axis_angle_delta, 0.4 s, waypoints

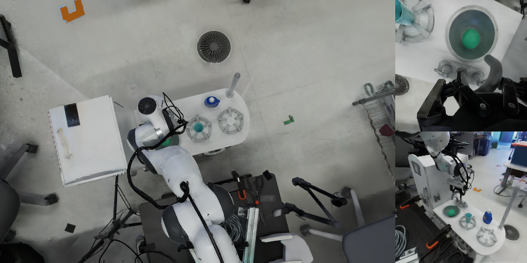R 670 199 119, -8 7 -99, -39 91 10, 66. Camera 497 21 1503, 7 -1 -100, -19 -98 -1

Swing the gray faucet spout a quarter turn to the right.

position: -0.1 -3.7 1.5; rotation: -0.29 0.04 0.96 22.4; gripper: 4.6
